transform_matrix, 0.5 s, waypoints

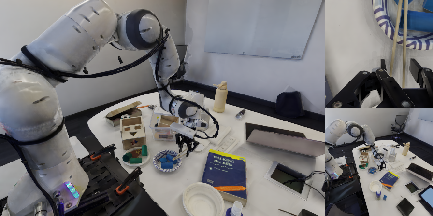R 535 -73 33, -25 -2 -97, -8 100 0, 44. Camera -11 -470 647, 62 64 -45, 71 -71 -2
matrix: -0.964 -0.078 -0.254 0.535 -0.076 0.997 -0.015 -0.073 0.254 0.005 -0.967 0.033; gripper: 0.044

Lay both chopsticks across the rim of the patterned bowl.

matrix: -0.968 -0.077 -0.240 0.535 -0.076 0.997 -0.014 -0.073 0.240 0.004 -0.971 0.034; gripper: 0.004
